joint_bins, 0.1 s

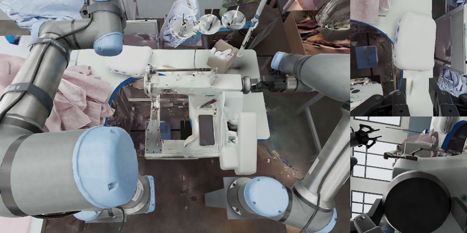R joints -110 -135 -91 -133 160 -101, 487 -339 173, 0 100 0, 17 0 -99, 85. L joints -85 -93 -103 -52 93 -84, 604 211 369, 37 9 -92, 93 -5 37, 31. Camera -14 11 997, 39 -1 -92, -2 -100 0

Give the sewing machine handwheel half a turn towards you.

128 128 128 128 128 128 255 128 128 128 128 128 128 91
